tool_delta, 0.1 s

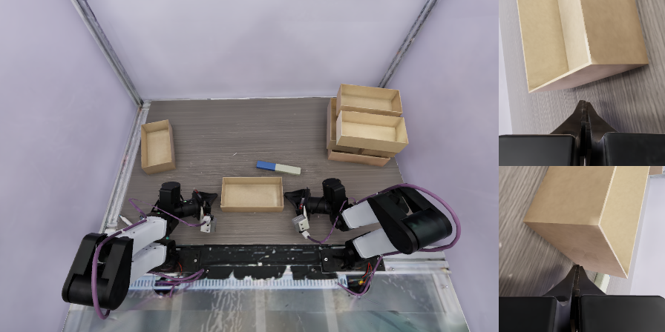R 120 827 336, -89 39 22, -29 -88 39, 0. L -149 821 334, 82 44 35, -18 80 -58, 0. Camera 856, -2 87 49, 100 3 0

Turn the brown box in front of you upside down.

R499501500500498496500 L499498505500497502500
